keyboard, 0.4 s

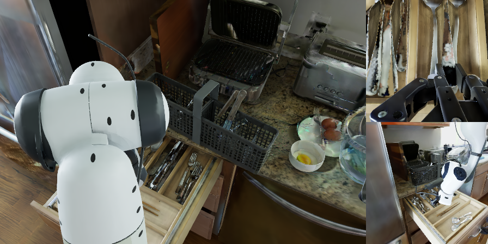R -181 948 604, 28 84 46, 89 -4 -46, 20. Camera 866, 0 75 66, 100 0 0

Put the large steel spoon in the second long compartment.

> r19 s1 z14
